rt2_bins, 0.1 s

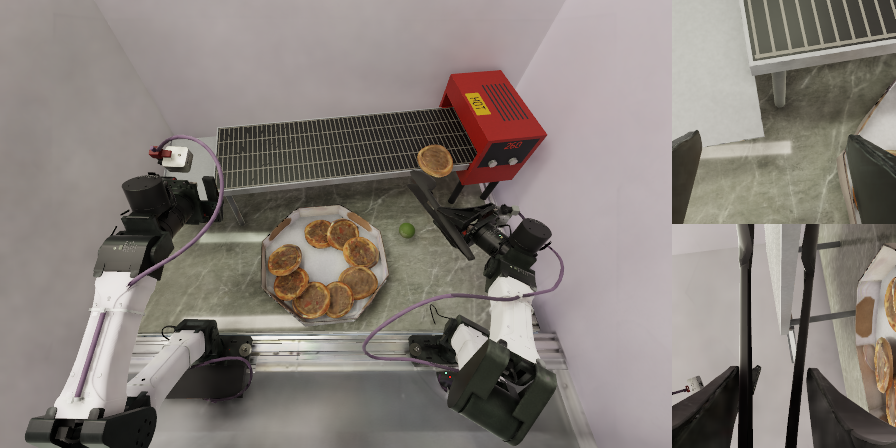R 273 -271 240, 83 54 -16, -16 -4 -99, 38. L 286 296 288, 90 -3 -43, -3 -100 0, 81. Camera -121 -3 856, 51 -1 -86, -1 -100 1

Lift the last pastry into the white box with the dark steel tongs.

0 131 127 128 128 127 128 138 128 128 128 128 128 128 13
